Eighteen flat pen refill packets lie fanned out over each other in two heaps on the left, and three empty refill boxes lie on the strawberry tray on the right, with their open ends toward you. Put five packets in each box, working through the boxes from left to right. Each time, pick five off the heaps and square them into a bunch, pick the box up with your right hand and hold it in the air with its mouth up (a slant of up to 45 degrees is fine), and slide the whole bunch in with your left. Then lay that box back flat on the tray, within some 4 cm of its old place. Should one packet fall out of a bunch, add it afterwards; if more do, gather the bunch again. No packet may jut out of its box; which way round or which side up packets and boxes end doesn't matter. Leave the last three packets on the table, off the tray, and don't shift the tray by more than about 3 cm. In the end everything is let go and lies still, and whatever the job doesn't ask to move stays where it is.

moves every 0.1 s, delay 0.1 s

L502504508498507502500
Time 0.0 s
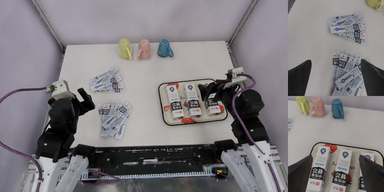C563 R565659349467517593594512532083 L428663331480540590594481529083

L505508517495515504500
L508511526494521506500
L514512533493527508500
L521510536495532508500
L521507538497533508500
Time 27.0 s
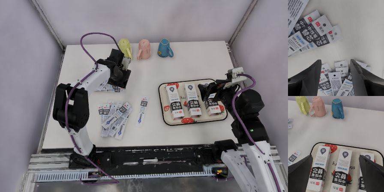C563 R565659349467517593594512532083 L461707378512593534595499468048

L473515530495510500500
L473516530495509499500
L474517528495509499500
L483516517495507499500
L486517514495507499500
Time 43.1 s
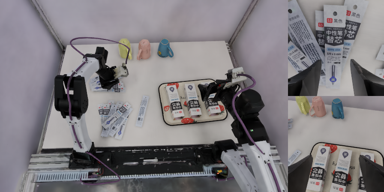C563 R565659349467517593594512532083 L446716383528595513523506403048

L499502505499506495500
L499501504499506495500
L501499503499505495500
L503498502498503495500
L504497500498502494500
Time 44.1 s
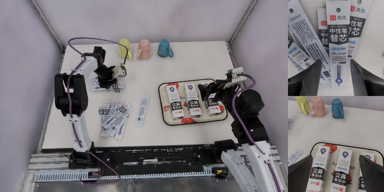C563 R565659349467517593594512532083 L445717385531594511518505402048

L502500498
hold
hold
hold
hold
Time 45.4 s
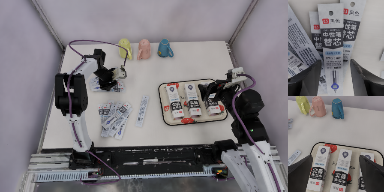C563 R565659349467517593594512532083 L446721383533594509518503402048

L500506504
L500505503
L500505501
L500505501
L500505500
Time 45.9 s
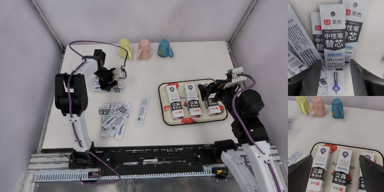C563 R565659349467517593594512532083 L446721384533594510518505402048

L500505500
L499504500
L499502501
L499501502
L499500501
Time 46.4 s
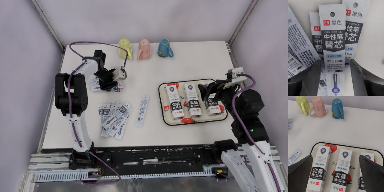C563 R565659349467517593594512532083 L446722384533594511518505402048

hold
hold
L499500499500500500480
L500500499500500500480
L500500499500500500485
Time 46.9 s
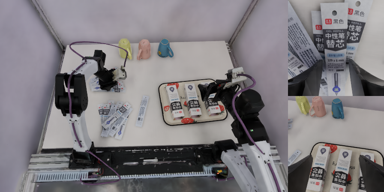C563 R565659349467517593594512532083 L445722384532594511519506402034

L500500499500500500495
L500500500500500500495
L500500500500500500495
L500499500500500500505
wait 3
L500480500
L500461500
L509457493500493499500
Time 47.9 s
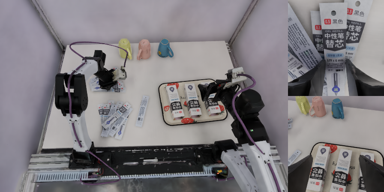C563 R565659349467517593594512532083 L445722384532594510519504402034

L519455488501485499500
L528464477501479499500
L535473471500476499500
L537483470499473498500
L535487476501471498500
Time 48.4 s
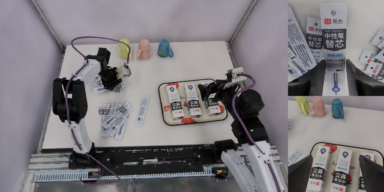C563 R565659349467517593594512532083 L455712375529595513537502407034

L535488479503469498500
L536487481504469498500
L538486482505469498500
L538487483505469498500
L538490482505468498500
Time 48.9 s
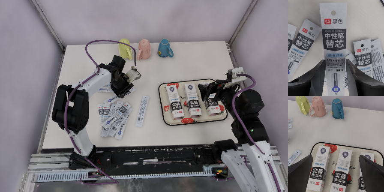C563 R565659349467517593594512532083 L468712363522596519564500423034

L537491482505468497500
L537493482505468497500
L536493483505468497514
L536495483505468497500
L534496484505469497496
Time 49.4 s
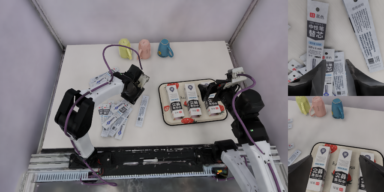C563 R565659349467517593594512532083 L482713353514596524585501447042

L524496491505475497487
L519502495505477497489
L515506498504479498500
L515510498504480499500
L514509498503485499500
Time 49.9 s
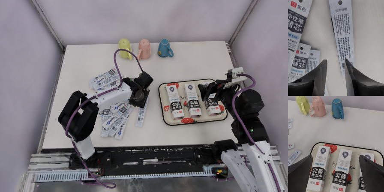C563 R565659349467517593594512532083 L490714347509595529596500471029

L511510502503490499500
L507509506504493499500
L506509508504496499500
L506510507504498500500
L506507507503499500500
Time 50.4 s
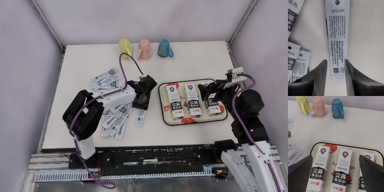C563 R565659349467517593594512532083 L492718347507595529598500479029

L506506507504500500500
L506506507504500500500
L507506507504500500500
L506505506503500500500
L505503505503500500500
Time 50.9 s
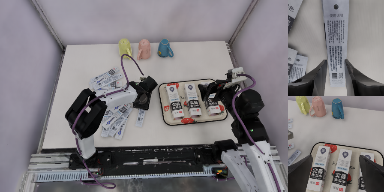C563 R565659349467517593594512532083 L493721347506595529598500480029

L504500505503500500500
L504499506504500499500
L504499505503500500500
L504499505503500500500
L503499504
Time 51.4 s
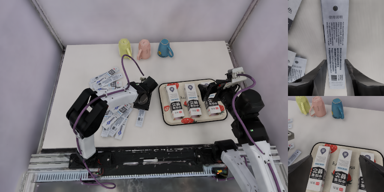C563 R565659349467517593594512532083 L493721348506595530598500480029

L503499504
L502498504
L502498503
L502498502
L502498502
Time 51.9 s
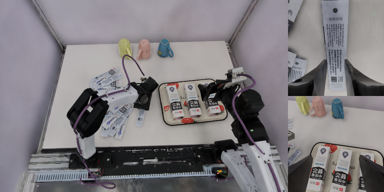C563 R565659349467517593594512532083 L493722348505595531598501480029

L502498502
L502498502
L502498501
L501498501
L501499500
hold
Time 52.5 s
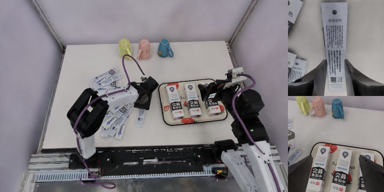C563 R565659349467517593594512532083 L494721349506595532598501480029

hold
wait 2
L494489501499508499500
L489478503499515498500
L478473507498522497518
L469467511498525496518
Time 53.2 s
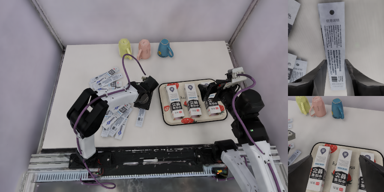C563 R565659349467517593594512532083 L493719349509595530596500471033

L460472515498527495514
L457481513497529496500
L469491504497525497500
L473499500496525498500
L478502497496523497500
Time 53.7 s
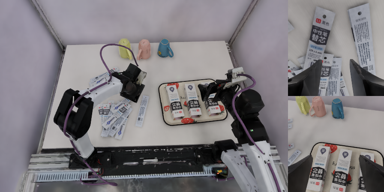C563 R565659349467517593594512532083 L479713358519594528587497451046

L478503497496522497500
L479504497496517497500
L484508495496515498500
L490510493496513498500
L492513492495512498500
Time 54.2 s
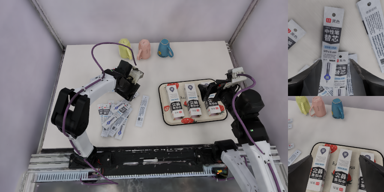C563 R565659349467517593594512532083 L474713361525594524577496436046

L491515493495510498500
L491515494495509498500
L492514495495508498500
L493514495496508498500
L495512495496507498500
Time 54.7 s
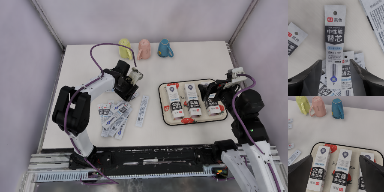C563 R565659349467517593594512532083 L471716362527594520572494431046

L496508494497505497500
L498505494497504497500
L499504494497503497500
L499504494497502497500
L499504494498502497500
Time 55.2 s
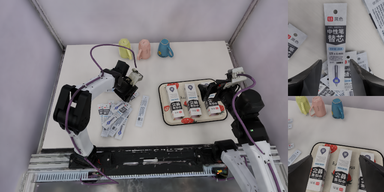C563 R565659349467517593594512532083 L471717362528594518570493428046

L498504494498502498500
L498504495
L500501497
hold
hold
